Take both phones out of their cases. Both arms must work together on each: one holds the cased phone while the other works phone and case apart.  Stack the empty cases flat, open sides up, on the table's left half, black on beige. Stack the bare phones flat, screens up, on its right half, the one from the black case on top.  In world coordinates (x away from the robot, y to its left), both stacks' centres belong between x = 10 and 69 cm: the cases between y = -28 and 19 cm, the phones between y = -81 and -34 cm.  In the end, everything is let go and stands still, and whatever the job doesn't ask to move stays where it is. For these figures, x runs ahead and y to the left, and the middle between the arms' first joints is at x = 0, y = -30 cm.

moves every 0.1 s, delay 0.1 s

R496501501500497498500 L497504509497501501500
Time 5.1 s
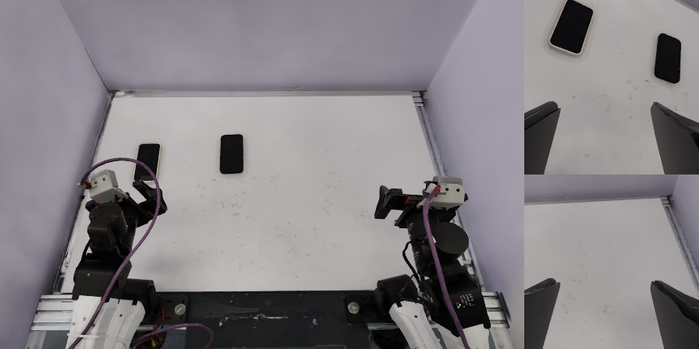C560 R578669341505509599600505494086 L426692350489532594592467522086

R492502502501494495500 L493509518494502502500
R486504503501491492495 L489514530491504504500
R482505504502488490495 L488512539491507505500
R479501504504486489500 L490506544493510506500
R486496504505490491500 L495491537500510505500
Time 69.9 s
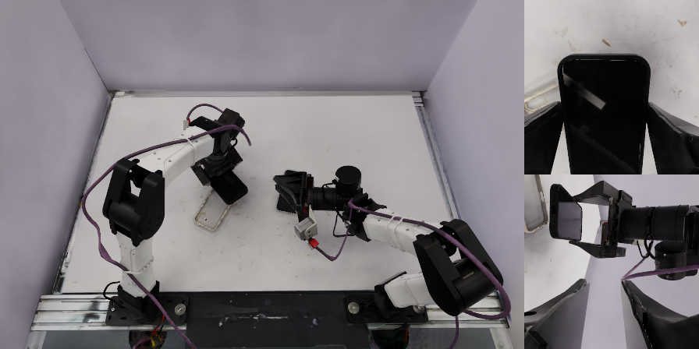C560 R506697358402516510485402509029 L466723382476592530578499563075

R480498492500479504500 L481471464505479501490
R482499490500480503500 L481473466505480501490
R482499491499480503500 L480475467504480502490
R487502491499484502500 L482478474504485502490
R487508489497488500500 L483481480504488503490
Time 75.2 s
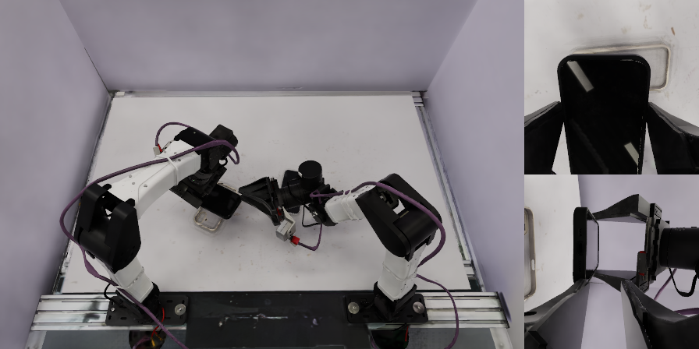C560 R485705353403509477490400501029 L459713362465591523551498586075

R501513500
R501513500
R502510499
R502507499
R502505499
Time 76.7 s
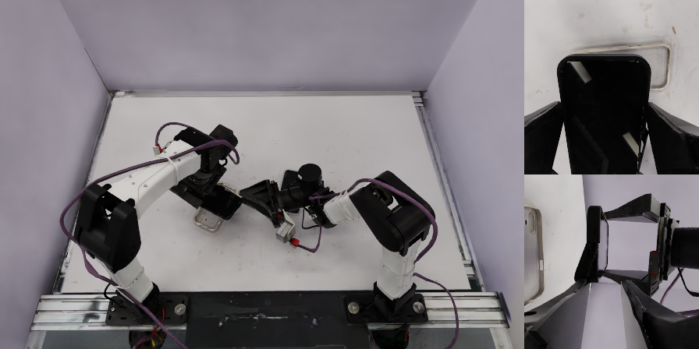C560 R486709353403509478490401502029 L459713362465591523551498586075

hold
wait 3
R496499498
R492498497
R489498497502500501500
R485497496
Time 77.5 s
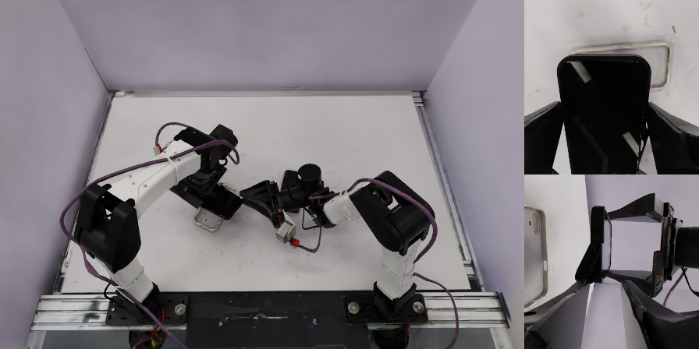C560 R486710353403510477489401503029 L459713362465591522551498586075

R482495496502500502500
R480491497503500503500
R483488499503500504500
R486485500504500505500 L502501502
R489486501504499505500 L503501503
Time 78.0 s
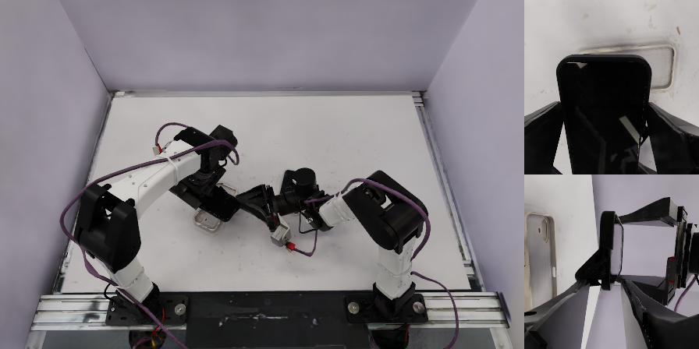C560 R483713351403512478487401505029 L458713361464591522551500586075

R491490501504499505500 L502501503
R492493501504499504487 L502501502
R493494500503499504487 L502501502
R493492500503499504474 L502501501
R493489500504499504482
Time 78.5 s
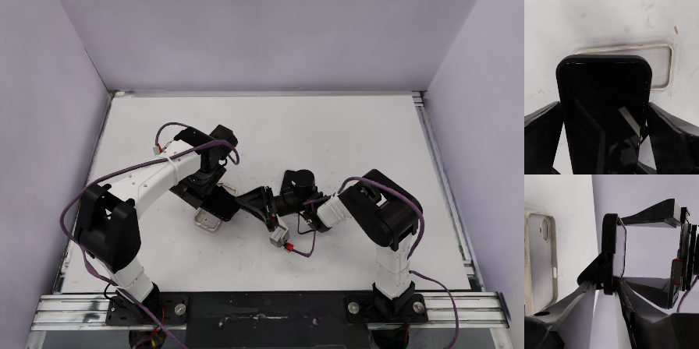C560 R482714352403511478488401504013 L458713362465591522551499586075

R494490499502499503490
R494491499502499502491
R494491499502499502491
R496485500502499502491
R499480500
R499475500
R499469500
R498465501502499503491
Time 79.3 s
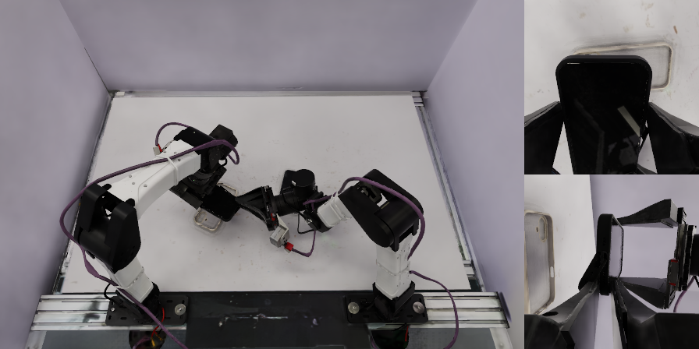C560 R482713352403511478488401504010 L459713362465591522551499586075

R497461501503499504491
R496463502505499505491 L498500501
R496465502505499505491 L498500502
R497470501505499505492 L499499501
R497478500504499504493 L498498500
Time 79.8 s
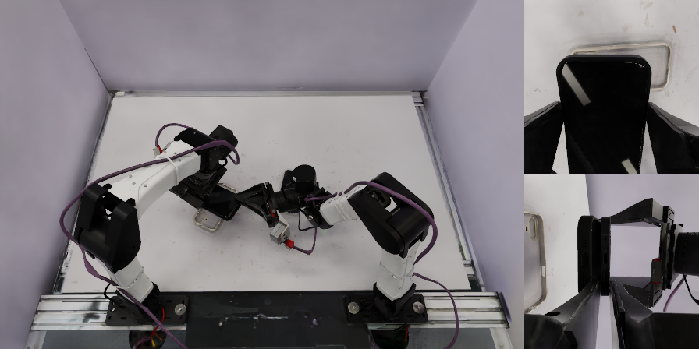C560 R482709352403511478488401505007 L459713362466591522550498587075

R497478500504499504493 L498498500
R497478500504498504493 L499498500
R497478500504499504493 L499498500
R498479500505499504493 L498498500
R498483499505498504493 L499499499
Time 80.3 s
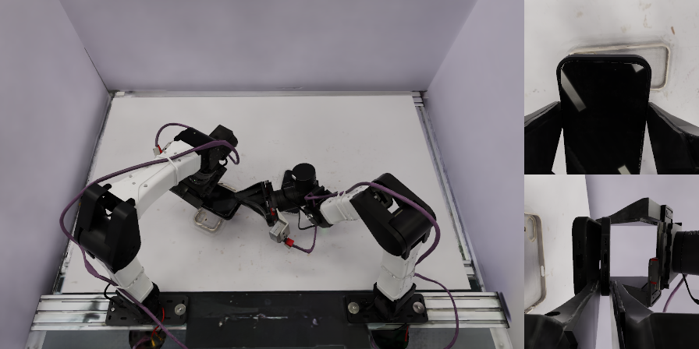C560 R482707352403511479487401506008 L459713363466591523550497587075

R498487499505498504493 L498499497
R498491499505498503493 L498499496
R499494498504498503493 L498499496
R500495498504499503493 L498499496
R500495498503499502493 L498499496
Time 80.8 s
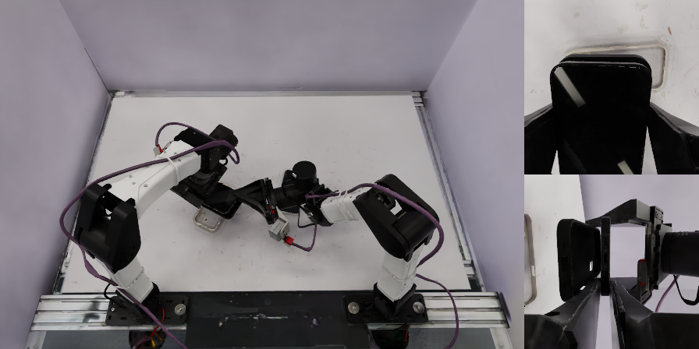C560 R482705353403510478489401505008 L459713363466591524550496587075

R500497498502499502493 L498499496
L498499497
L498500497
R500503500 L499500498
R501504500
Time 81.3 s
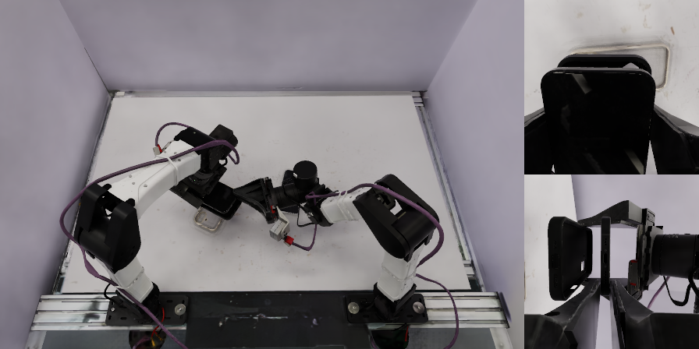C560 R482702352403508477492400501008 L459713362465591523550497587075

R501505500
R501505500
R501505500
R501505501
R501505500
R501505500
R504504499 L495501503
R506504497 L490502506
R513503493 L478505512
R519501490 L469507518
R523499489 L461510524
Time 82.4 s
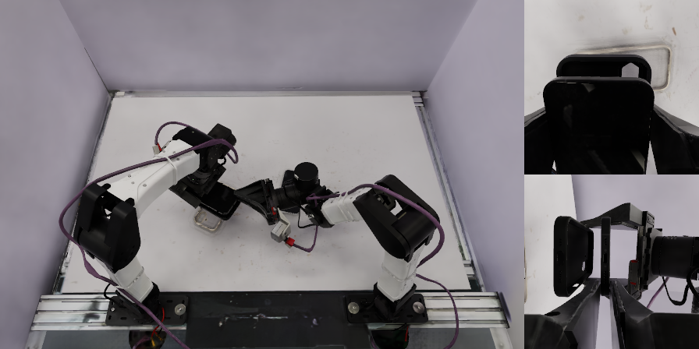C560 R483703351403508477492400501008 L457713363465591522552499586075

R524496491500502499493 L459511524
R521498498500508498493 L467511520
R519502504500514497493 L474511516
R516508514499522496493 L485509508
R515512523499529495493 L492509502
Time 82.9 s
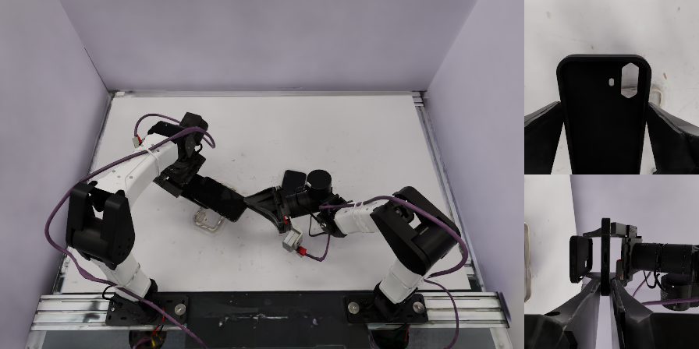C560 R489700345402508479492400500008 L444714372465591524550496587075

R514514529500533495493 L496510498497505500490
R513512530500535495493 L497512497497507500490
R514510532501536496493 L497514497497514500490
R516509534501537497493 L497515497498519500490
R518509536502538497493 L498513499499524499490
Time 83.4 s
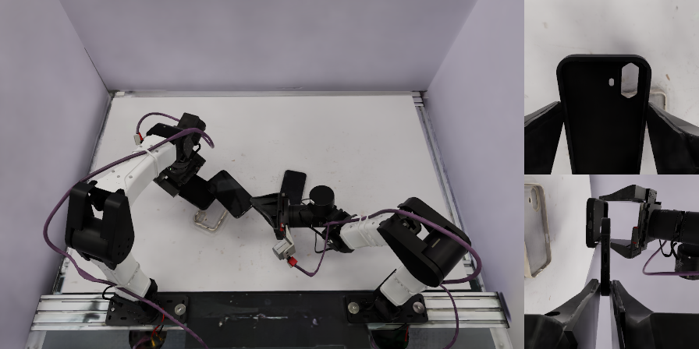C560 R492706348401515508485401502008 L443717372467591526558498581075

R520509536502539498493 L498511501500526499490
R521509536503539498493 L499511503501528499490
R523511535503539498493 L500512504501528499490
R524516536502539498493 L500513504501529499490
R526519535502539498493 L501513504501529499490
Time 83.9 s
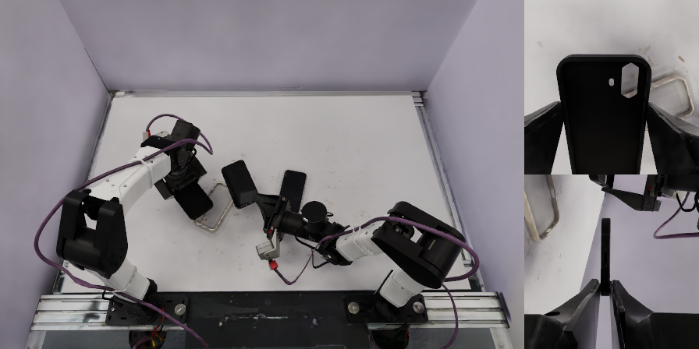C560 R494711354410519540481402504008 L443720371476591534580499560075

R525515531502535499493 L501512505501529499490
R524508528503530501493 L502512506501530499490
R520497523503523503493 L504511510502530499490
R516491520503517505493 L506512512502530499490
R512490516503513505493 L507512514502530499490
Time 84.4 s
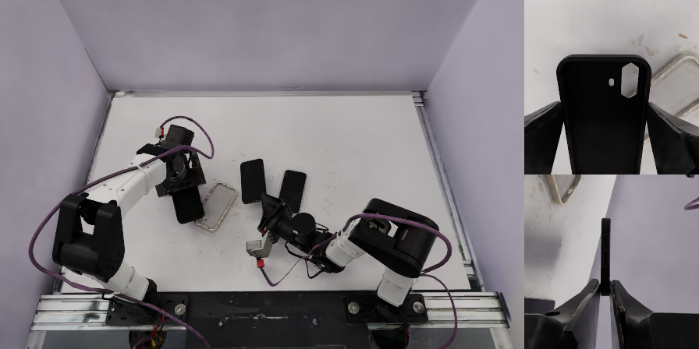C560 R499718359425524562476403509008 L443723372488591539596500529075

R509491514502510504493 L508513516501530498490
R507493512502509504493 L508516516500530499490
R506494511501508504493 L508520515499530499490
R505494510501507503493 L509520516499530499490
R503495508501505502493 L510516517500528498490
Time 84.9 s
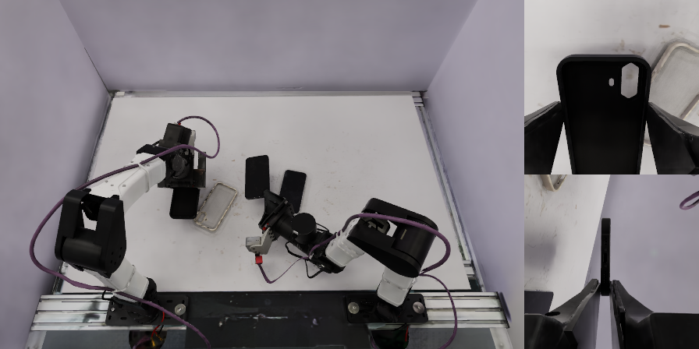C560 R501717361429522567478403509008 L445726376501591542600501495075

R501495506501503502493 L508512517501522498490
R501497503 L508508517502519497490
L507507517503517497490
L507508517502517497490
L506509515502515497490
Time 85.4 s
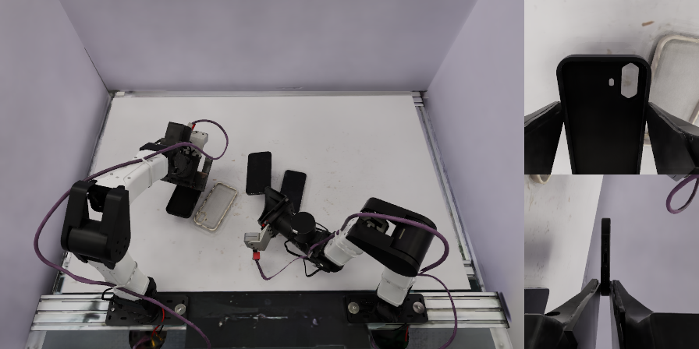C560 R501715363431519570481402509008 L447729378511591539595501470075

L506509514501514497490
L506508513501513496490
L505506512501510496490
L504506510501506496490
L503506508501503496490
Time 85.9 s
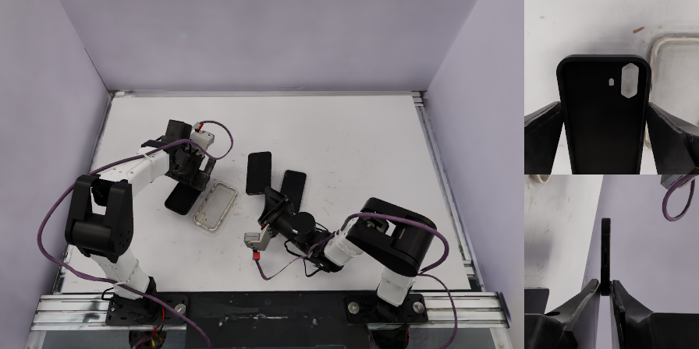C560 R501715363431519570481402509008 L448730381517591537590502456075

L503505508501502496490
L503506507500501496490
L503506507500501496490
L502505506500500497490
L502502505
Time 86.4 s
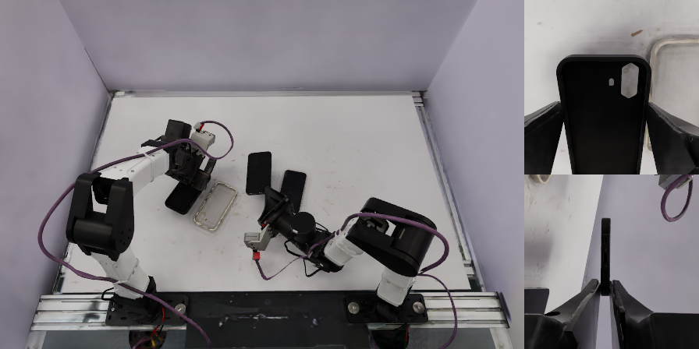C560 R501715363431519570481402509008 L449732382519591537589500454075

L502499503
L501498502
hold
hold
hold
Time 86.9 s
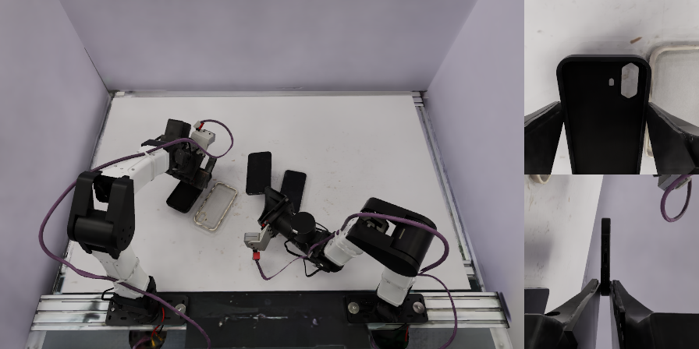C560 R501715363431519570481402509008 L449732383521590538589499454075

L505501496
L512502493
L525503487
L534505482
L532505482
L527506481500497501490
L519505483500495502490
L516505485500495502490
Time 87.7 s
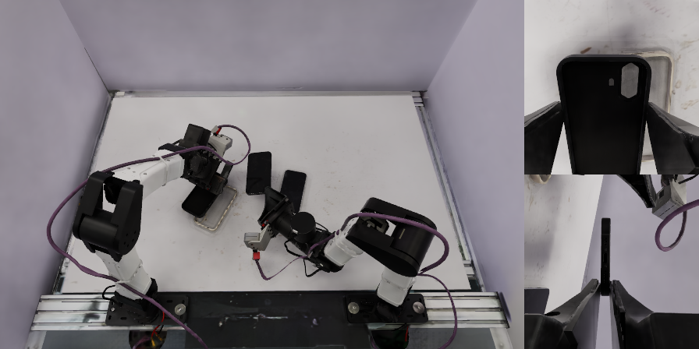C560 R501715363431519570481402509008 L462733379524590536587497451075

L513503486501495502490
L510502489501496502490
L506505490500496502490
L503505491500496503490
L503507491499497503490
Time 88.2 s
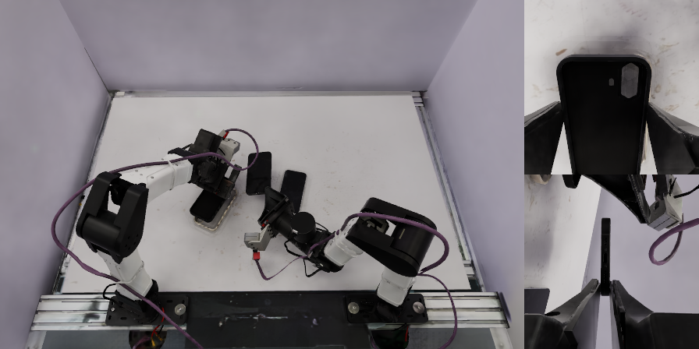C560 R501716363431520570481402509008 L467734376523590537588497453075

L502508491499497503490
L500511491498497503490
L498514492497497504490
L497514492497498504490
L497514492497498505490
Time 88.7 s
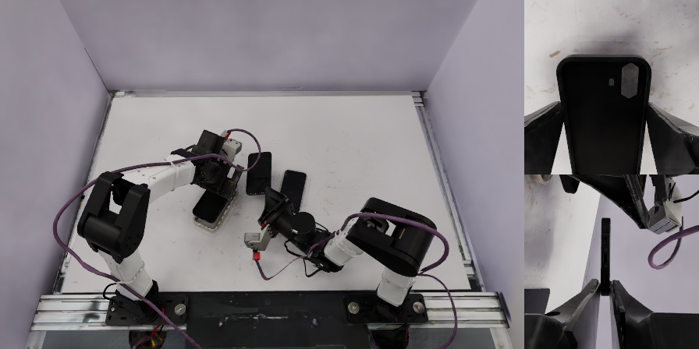C560 R501716363431520570481402509008 L469734376523590537589496454075

L497512493498498504490
L497509493498498504490
L497508494499498503490
L497508494499498503490
L497507494499498503490
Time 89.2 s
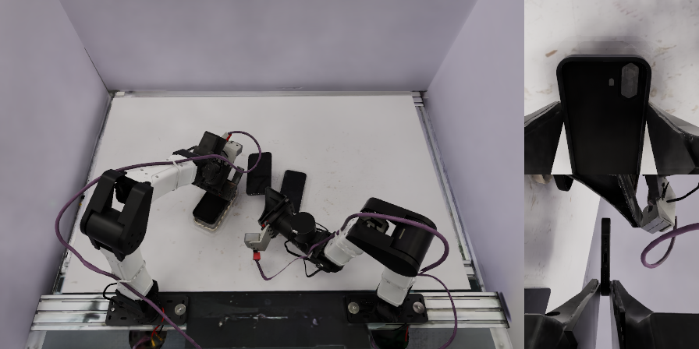C560 R501716363431520570481402509008 L469736376522591535589497454075

L497507493499498503490
L497507493498499503490
L497506494498499503490
L498504497
L498502497
